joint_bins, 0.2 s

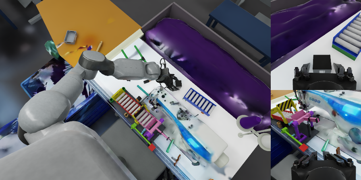R joints -14 -8 -98 132 37 15 20, 204 -196 124, 55 51 -66, 68 -74 0, 18. L joints 9 -62 56 -53 -58 14 10, 644 88 -9, 52 -47 -71, -67 -74 0, 67. Camera 137 -34 1086, 24 25 -94, 73 -69 0

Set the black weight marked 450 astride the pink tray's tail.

128 128 128 128 128 128 128 54 128 128 128 128 128 128 128 182
